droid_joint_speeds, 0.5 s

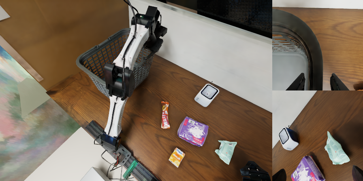R joints 2 30 29 -30 1 47, 244 -243 210, 86 1 -51, -35 -71 -61, 75. L joints 16 123 139 -74 11 14, 499 364 288, 55 -2 -83, -2 -100 1, 31. Camera -30 69 755, 44 36 -83, 63 -78 0

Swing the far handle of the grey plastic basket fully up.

[0.00, 0.00, 0.00, 0.00, 0.00, 0.00, 0.23, 0.00, -0.01, -0.05, 0.04, 0.00, 0.00, 0.68]
